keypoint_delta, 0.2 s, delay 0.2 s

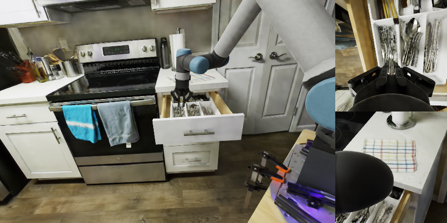R 49 393 862, -8 100 1, 99 9 -12, 13. Camera 333, -4 45 89, 100 8 0

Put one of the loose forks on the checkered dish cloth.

R501523508496500499505500497
